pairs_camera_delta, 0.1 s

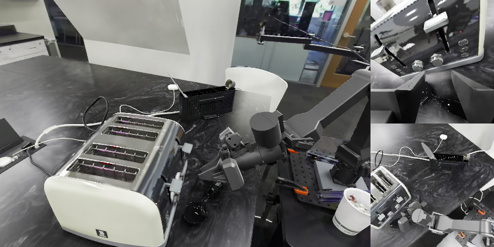R 49 127 512, -91 36 22, 18 -14 97, 43. Camera 468, 3 -83 -55

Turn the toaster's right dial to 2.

position x=-26 y=+12 z=+6 rotation rx=+0.3 ry=-0.4 rz=+0.0 grip=+2
